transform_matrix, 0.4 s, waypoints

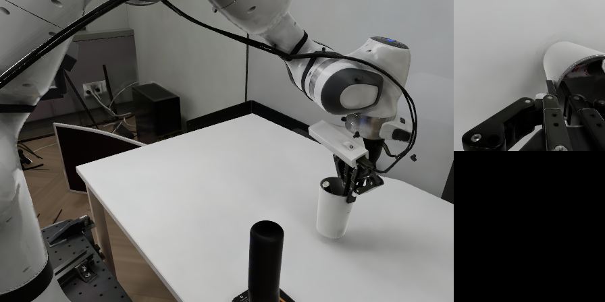R 637 -182 156, 1 7 -100, 27 96 7, 6. Camera -14 -527 630, 57 68 -47, 77 -64 0
matrix: -0.963 0.269 0.009 0.637 0.269 0.961 0.068 -0.182 0.009 0.068 -0.998 0.156; gripper: 0.006

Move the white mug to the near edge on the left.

matrix: -0.983 -0.183 -0.018 0.583 -0.184 0.980 0.069 -0.071 0.005 0.071 -0.997 0.159; gripper: 0.000
